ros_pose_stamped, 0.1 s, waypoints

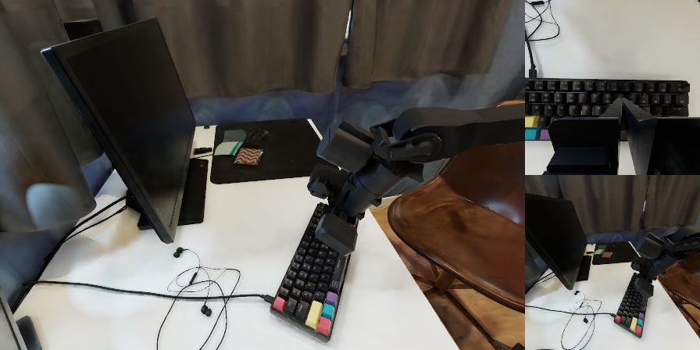R 413 417 79, 37 25 -89, 58 -81 2, 0. Camera 155 690 455, 72 -39 -57, -49 -87 -3
pose: {position: {x: 0.4135, y: 0.4174, z: 0.0785}, orientation: {x: -0.925, y: -0.301, z: -0.223, w: 0.062}}
gripper: {position: 0.0000}

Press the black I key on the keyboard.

pose: {position: {x: 0.3985, y: 0.4077, z: 0.1144}, orientation: {x: -0.925, y: -0.296, z: -0.229, w: 0.062}}
gripper: {position: 0.0409}
